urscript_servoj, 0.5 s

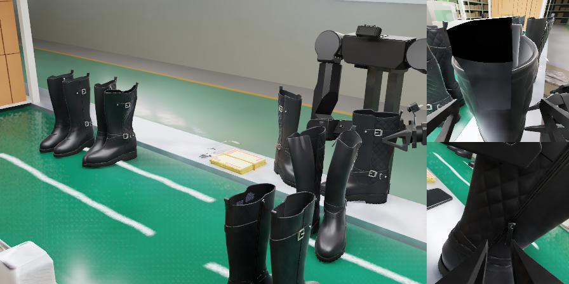R joints -14 -5 62 -95 27 -17 38, 484 182 161, 85 50 -15, 51 -71 48, 27. L joints 18 -61 -25 95 61 -46 -6, 519 241 247, 45 -88 -14, -89 -46 1, 99. Torso joints 61. Base. Camera 2010 831 769, -69 -63 -34, -68 74 0
servoj([-0.2379, -0.0830, 1.0839, -1.6500, 0.4652, -0.2896, 0.6658]) # right
rq_move(185) # right
servoj([0.3188, -1.0625, -0.4409, 1.6628, 1.0645, -0.8060, -0.1090]) # left
rq_move(2) # left
set_torso([0.061])
set_base([0.000, 0.000, 0.0000])

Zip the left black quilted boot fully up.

servoj([-0.2672, -0.0854, 1.0987, -1.6353, 0.4353, -0.3211, 0.6664]) # right
servoj([0.3245, -1.0545, -0.4450, 1.6687, 1.0628, -0.8031, -0.1121]) # left
rq_move(0) # left
set_base([0.000, 0.000, -0.0005])
